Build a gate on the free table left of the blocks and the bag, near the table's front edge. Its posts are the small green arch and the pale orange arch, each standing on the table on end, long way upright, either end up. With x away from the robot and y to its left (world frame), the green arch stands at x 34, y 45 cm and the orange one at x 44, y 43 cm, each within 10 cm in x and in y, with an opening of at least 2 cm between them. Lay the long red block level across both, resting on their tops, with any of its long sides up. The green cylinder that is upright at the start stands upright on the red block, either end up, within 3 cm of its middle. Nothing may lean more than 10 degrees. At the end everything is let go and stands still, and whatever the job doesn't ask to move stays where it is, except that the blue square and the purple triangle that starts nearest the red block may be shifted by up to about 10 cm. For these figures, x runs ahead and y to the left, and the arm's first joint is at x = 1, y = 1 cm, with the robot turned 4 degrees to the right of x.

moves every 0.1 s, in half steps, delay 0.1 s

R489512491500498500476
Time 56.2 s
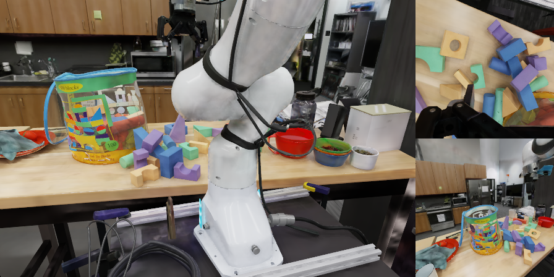C523 R483522451501599484413493452088e525455349

R478524480500494500476
R460544463497478499479
R444558451497462497488
R432568443497444497500
R430572441496430495500
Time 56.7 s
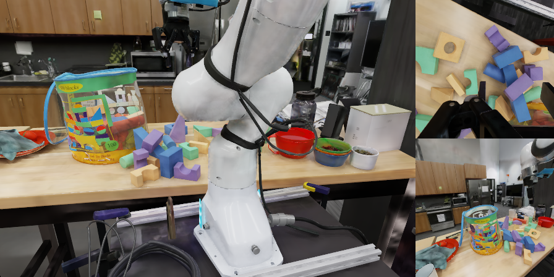C523 R477530444507598481421494440064e526455350

R432574443496422495500
R435574446496418493500
R439576451497418492500
R443576456499416490500
R448580458502416489500
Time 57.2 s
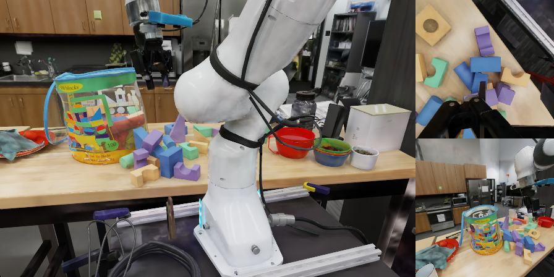C523 R465542434518597483454494412064e528454353

R449582460502414489500
R452584463504414488500
R452586465504414488500
R456590469507414489500
R457592472507414489500
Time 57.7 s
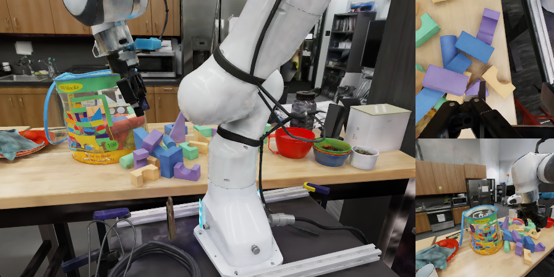C523 R454559423532595499509496401064e526452359

R463598477507414489500
R466600480508416491500
R475606487508420491500
R483612493508422493500
R489608499504440494500
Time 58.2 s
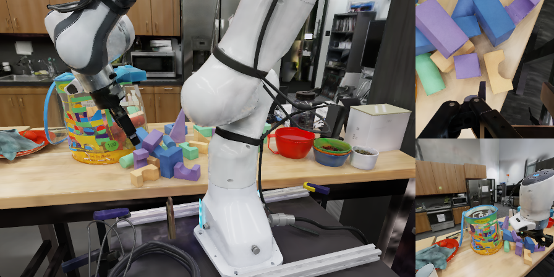C523 R448576419533593519553499415064e520450365

R494602500503458495500
R494582502499476498500
R493566504500488500500
R494542506
R494524506
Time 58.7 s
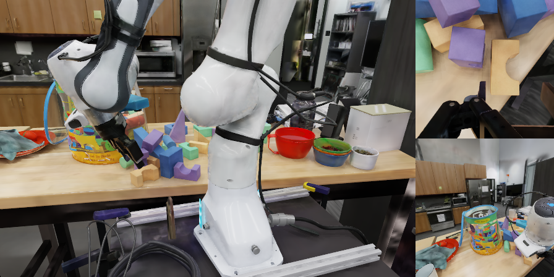C523 R448592418530591527571498429064e510449371

R494510506
R492502507
R492498507
R492498509
R494498508
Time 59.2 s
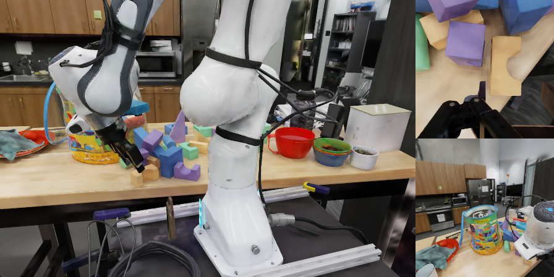C523 R448594418530591527571498430064e508449373

R496498506
R497498503
hold
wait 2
R503518503
R508538506
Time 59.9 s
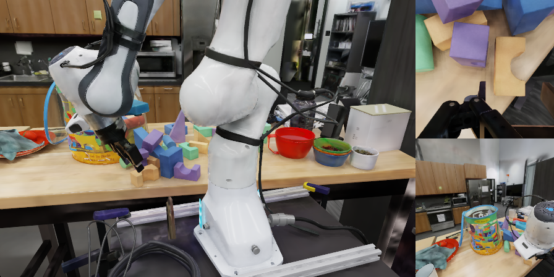C523 R447594419529591529571500429064e506449374

R510552505
R512564498
R509556495
R506546492
R502532493
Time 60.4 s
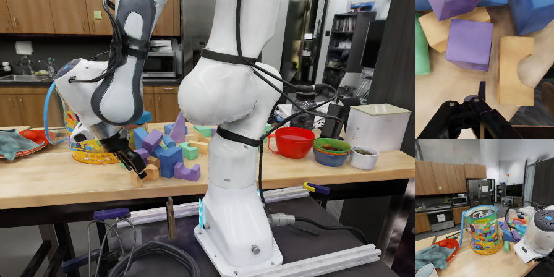C523 R448601420529591530571500430064e501449379

R498520494
R497512497
R497508497
R497506499
R497504499
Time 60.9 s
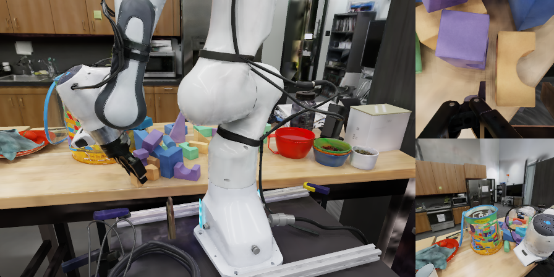C523 R448604420529591529571500429064e498450382

R499504498
R499504498
hold
hold
hold
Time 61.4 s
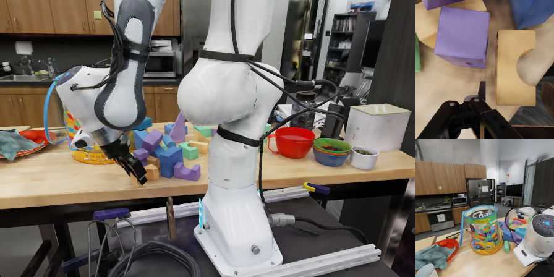C523 R448605420529591528571499429064e498450383

hold
hold
hold
R501498502500500500460
R501498502500500500460
R501498502500500500460
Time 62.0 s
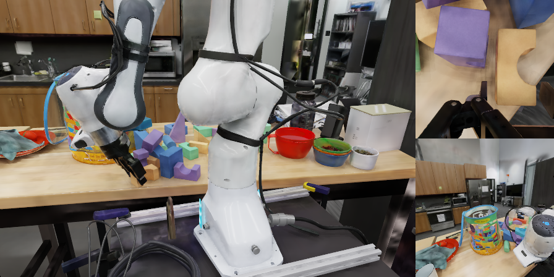C523 R448605419529591528571499429056e498450383

R501496502500500500460
R500496500500500500460
R502496499500500500467
R506478498500500500467
R508462497500500500467
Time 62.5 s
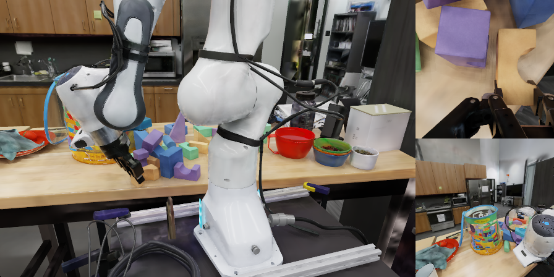C523 R448605420529591528571499429033e499450381

R515428493
R523398488
R515364482501508497490
R504342480504520499490
R473362482503542501490
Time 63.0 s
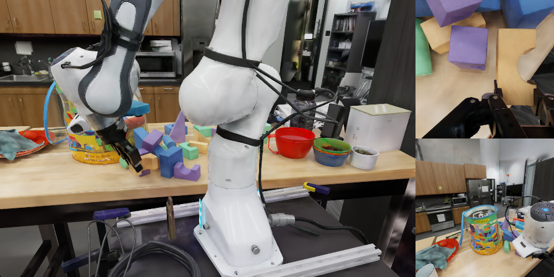C523 R448592419531591526567499426033e507449374

R446390482499560503490
R425432483494572502490
R413464485490582501490
R405490488486586503490
R399504488484588503490
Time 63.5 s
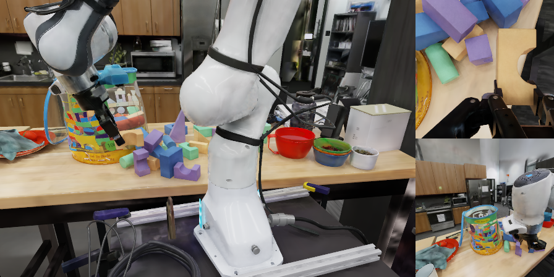C523 R436573420533593516531505405033e510449371

R396512486485586507490
R394512485486586509490
R396510484490584514490
R396506486494582519490
R397506488501578527490
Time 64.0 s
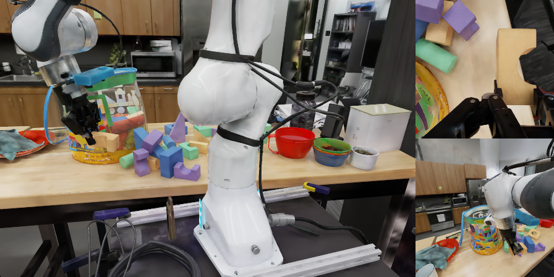C523 R418575421526596496478502402033e498450383

R399506490506576532490
R406506490511574534490
R411506488517572537490
R419508485524568539490
R427510483529566537490
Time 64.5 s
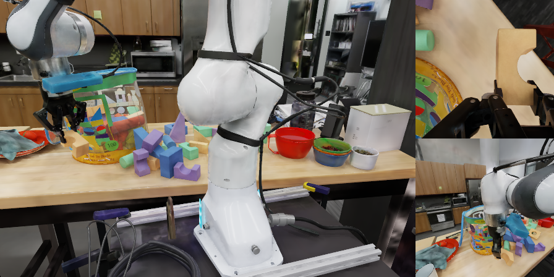C523 R399574423501600500436500423033e495450386

R442512484534558533490
R451510485535552528490
R457512485534544525490
R460514488531540523490
R463516489530536521490
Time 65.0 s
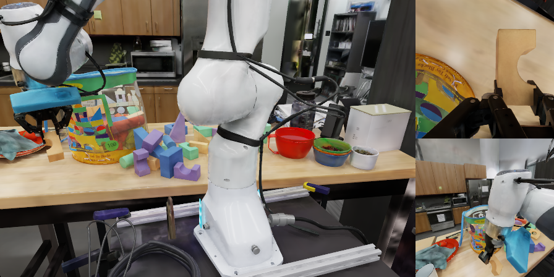C523 R388574424486595527415502448033e494451385

R461516492532534521490
R455516492538536519490
R450514496544538517490
R444514498552542516490
R439516500558544516490
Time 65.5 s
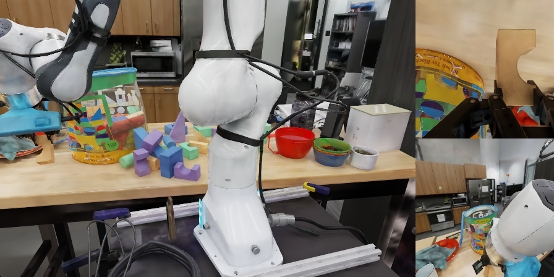C523 R383576424483582555405501469033e486454388

R434522499564544514490
R430530498567542511490
R423552498566540507490
R420574500563538504490
R431594502544528500490
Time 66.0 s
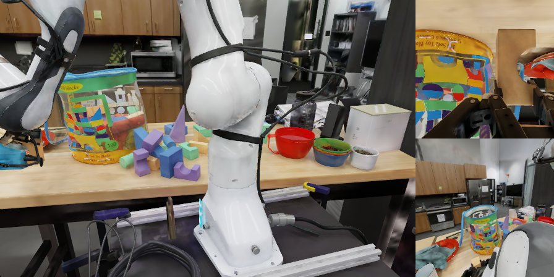C523 R373577424495551586400500494033e466466392

R446604503527518497490
R465586503513510496490
R480556504507506496490
R490526501507504496490
R494510496508502497490
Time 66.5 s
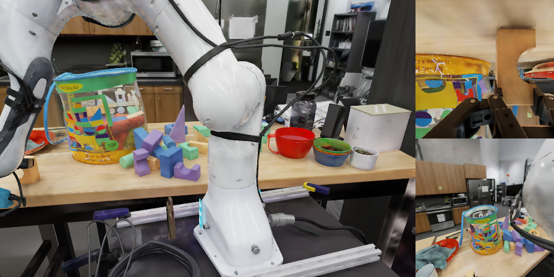C523 R367592426502543590400501502033e448482393

R496506493506500498490
R497506492505500496490
R497506492505500496490
R499506492505500496490
R499506492505500496490
R499506492505500496490
R499506492
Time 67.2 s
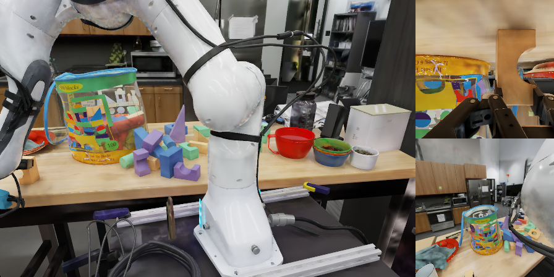C523 R366592426502542591400500502033e447483392

R500504494
R500504494
R501504496
R501504497
R501504497
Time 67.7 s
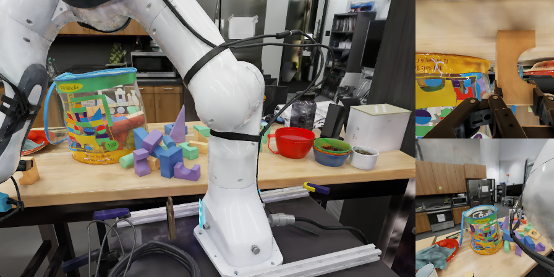C523 R366592425503540592400501502033e446484391

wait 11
R502502499498500501533
R502502499498500501533
R502500499498500501533
R501496504500500500526
R501474496502500499517
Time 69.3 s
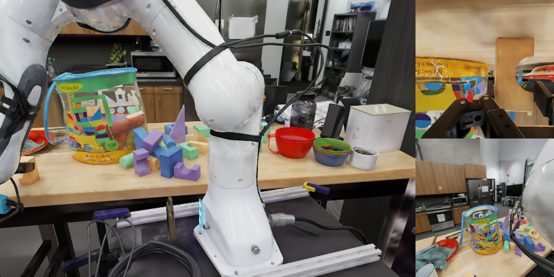C523 R366594424503541591400502502057e446484391

R499456485503500501509
R502424468
R504394454
R544376468497496497500
R586370486490492495500
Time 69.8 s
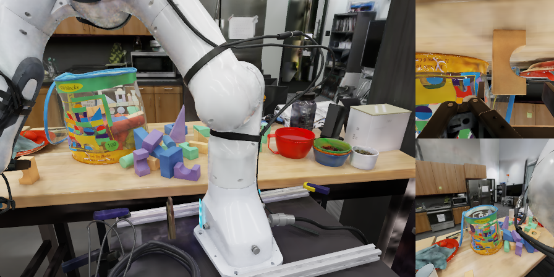C523 R365587418502544590400502502066e452479390

R630394522475482489500
R657420553463472485500
R680442577454466484500
R694452587452464482500
R701458584452464482500
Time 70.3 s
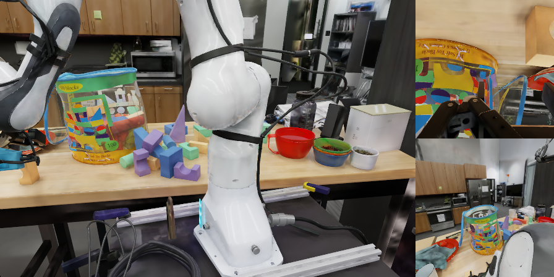C523 R381577421496565576401508488066e473460389

R701460576454466484500
R689462567459470486500
R675466557464472487500
R664470548466474488500
R656478544466474488500
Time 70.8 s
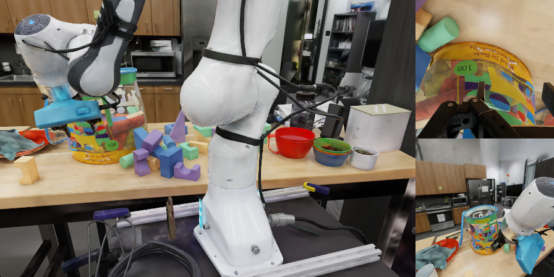C523 R410573436492587549407511466066e505449378

R659480541465474489500
R665484539462472487500
R675484538460472488500
R685484537459472486500
R690480531459474486500
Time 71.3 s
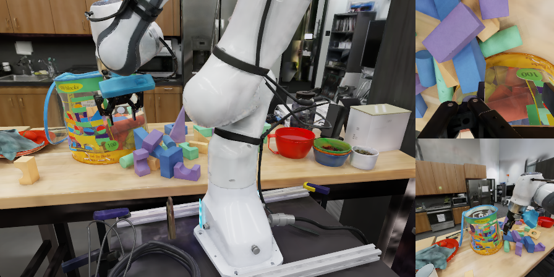C523 R441569452494597524414507449066e526450374

R687478528462476487500
R685476524465480491500
R685474529470482491500
R667512526478488492500
R649552524485490492500
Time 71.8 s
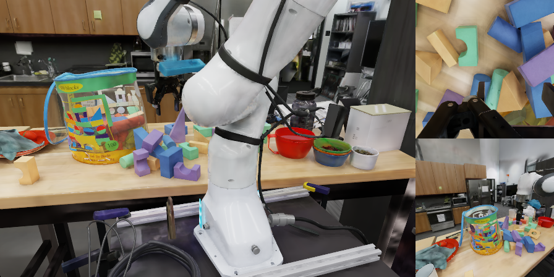C523 R471566461496600506420501439066e539453371

R609598510489494493500
R573628499493494492500
R540634493497496491500
R524630490497496491500
R518606490497496491500
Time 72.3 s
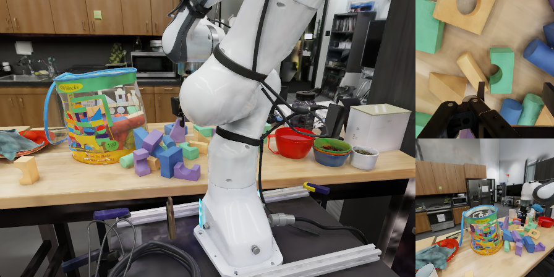C523 R486582465496600501422497438066e535452376

R512588492497496491500
R508558491497496492500
R502536489496498495500
R502520487
R500510487
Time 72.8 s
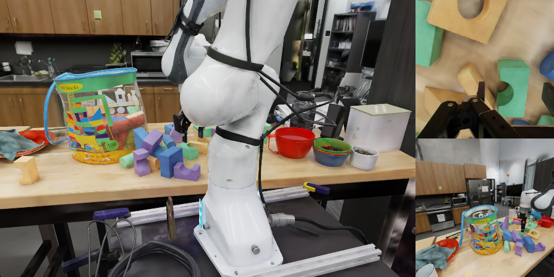C523 R488593465500600501422500437066e526450385

R500506487
R500506487
R500506487
R501504489
R501504489
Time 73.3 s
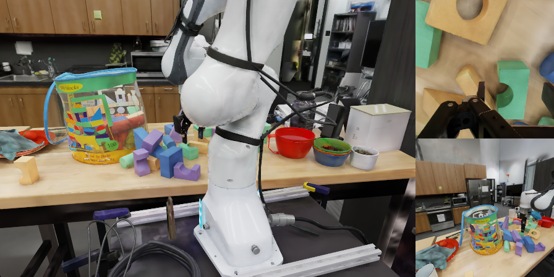C523 R488593465499600501422500437066e526450386

R501502491
R502502493
R503500495
hold
hold
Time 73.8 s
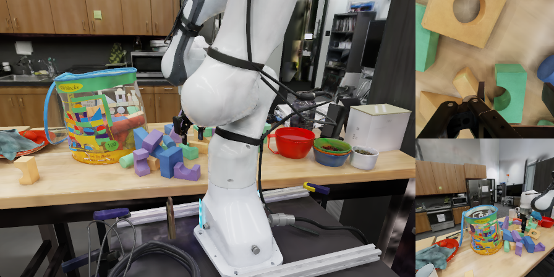C523 R488594464499600500422499437066e526450386

hold
hold
hold
hold
R498516501500498500485
R497536499500498500485
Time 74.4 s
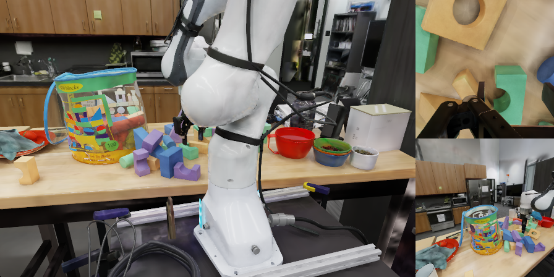C523 R488594463500600499422499437065e526450386

R497552499500498500487
R496562501
R500558506
R501548510
R504536511506498498500
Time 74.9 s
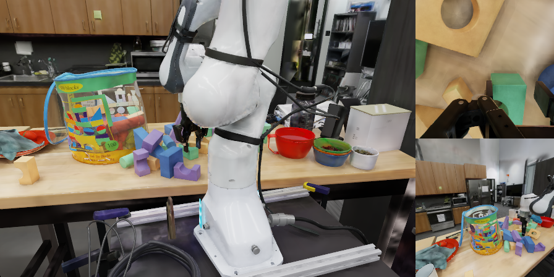C523 R487601462499600497423498437051e520449392

R502524512506498500500
R502516512506498500500
R499510511
R499508509
R499506509
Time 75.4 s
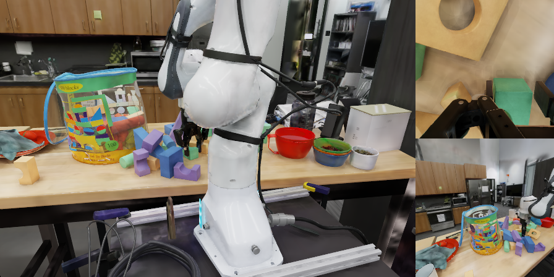C523 R488603462501600498423499436051e516450395

R499506509
R500508506
R501506502
R500504500
hold
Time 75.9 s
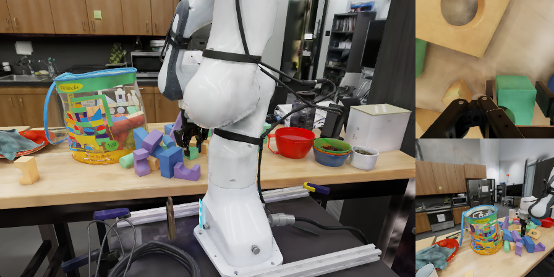C523 R488604463500600500423500436051e515450396

hold
hold
hold
R500498500499500503460
R500498500499500503460
R500496500500500500460
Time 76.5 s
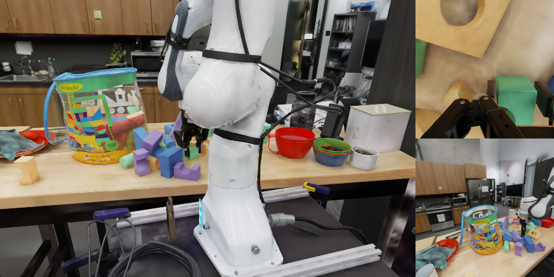C523 R488604463500600500423500436039e514450396

R497496499500500500461
R497496499500500500467
R497496499500500500467
R497478499500500500467
R497460499
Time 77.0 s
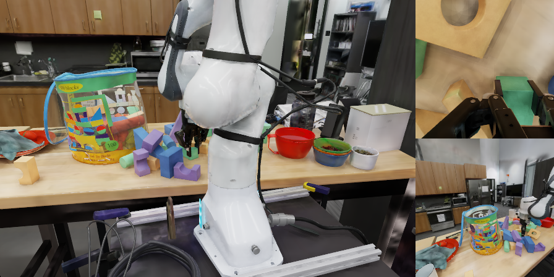C523 R488604464499600500424500436033e516450394

R499426498
R503396497
R506358500501498496490
R509330501503494491490
R509314501511480475490
